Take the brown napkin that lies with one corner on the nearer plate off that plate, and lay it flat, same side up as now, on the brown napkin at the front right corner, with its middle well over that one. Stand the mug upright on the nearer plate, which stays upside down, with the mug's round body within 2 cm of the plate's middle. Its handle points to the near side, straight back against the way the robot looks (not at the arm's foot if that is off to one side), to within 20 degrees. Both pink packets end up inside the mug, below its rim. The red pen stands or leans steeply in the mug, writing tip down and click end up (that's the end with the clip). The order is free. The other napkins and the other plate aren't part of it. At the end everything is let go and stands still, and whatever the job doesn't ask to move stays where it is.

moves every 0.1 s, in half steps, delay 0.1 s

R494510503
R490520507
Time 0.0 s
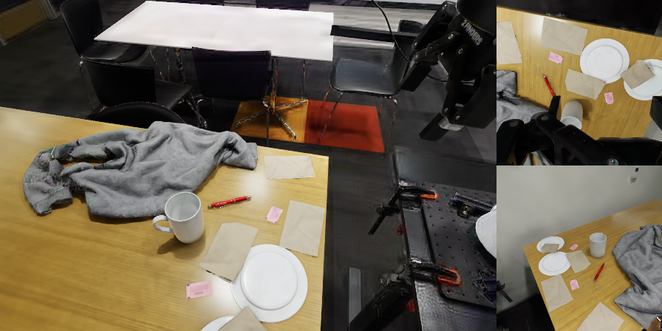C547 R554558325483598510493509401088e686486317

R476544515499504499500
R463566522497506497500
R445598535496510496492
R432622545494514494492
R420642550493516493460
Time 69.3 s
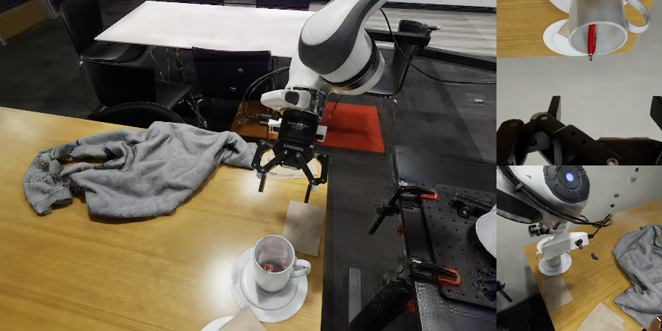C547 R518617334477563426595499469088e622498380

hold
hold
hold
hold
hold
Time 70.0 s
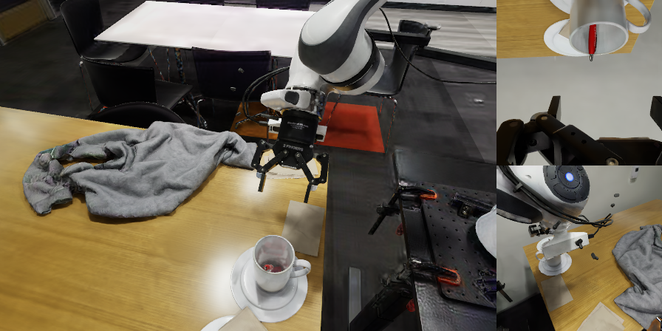C547 R518617334476563426595500469088e622498380

done
